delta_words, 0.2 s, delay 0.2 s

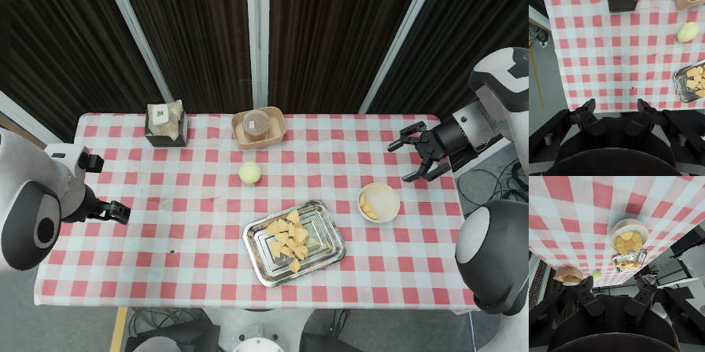R 333 726 328, -73 63 -24, 20 -14 -97, 85. L -346 650 168, 0 100 0, 100 0 -6, 84. Camera 897, -1 93 38, 100 1 0

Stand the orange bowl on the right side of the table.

R left 1 up 2 near 1 tipaway 0 open 1 L right 0 close 1
